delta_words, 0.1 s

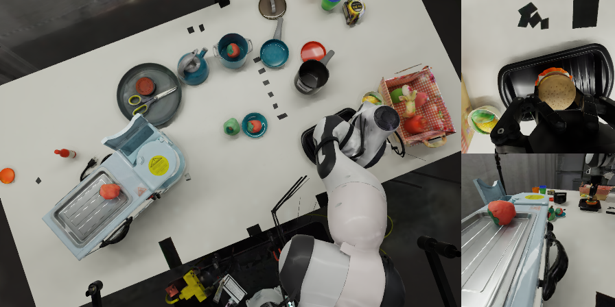R 403 1080 151, 3 100 -1, -96 2 -28, 66. Camera 1141, 0 100 9, 100 0 0

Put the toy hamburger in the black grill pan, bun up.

R left 4 down 19 away 10 tipleft 1 close 41
